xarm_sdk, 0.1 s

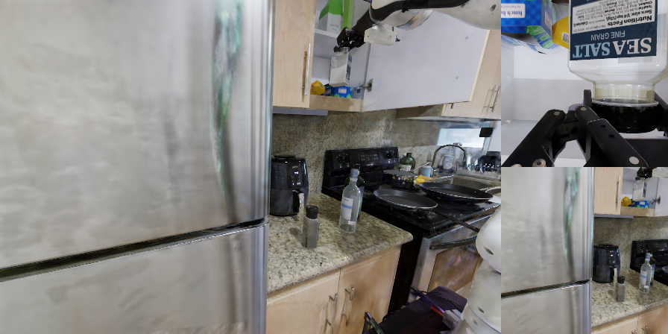R 604 -102 844, 94 -8 -33, 8 100 -1, 56. Camera -61 617 484, 91 -37 -21, -38 -93 0
arm.set_servo_cartesian([604.0, -102.3, 844.1, -177.9, 70.7, 177.6])
arm.set_gripper_position(540)

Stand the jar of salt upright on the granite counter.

arm.set_servo_cartesian([562.5, -86.1, 822.6, -179.5, 70.0, 176.8])
arm.set_gripper_position(154)
